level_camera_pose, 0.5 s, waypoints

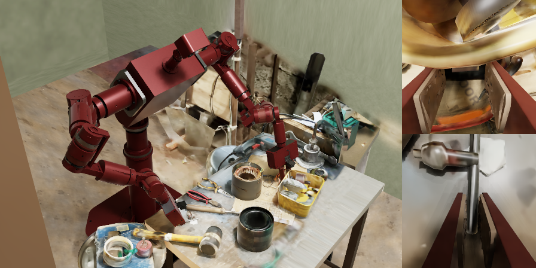R -75 1268 1272, 40 90 16, 37 0 -93, 8. L 359 1260 1525, 19 95 -24, -77 -1 -64, 29. Base. Camera 1283, 0 56 83, 100 0 0
R481817568540590516537500407008 L590815631519595476423499436029 B500500500

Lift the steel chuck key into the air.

R482813568540590516538500407000 L589812633519595476423499436026
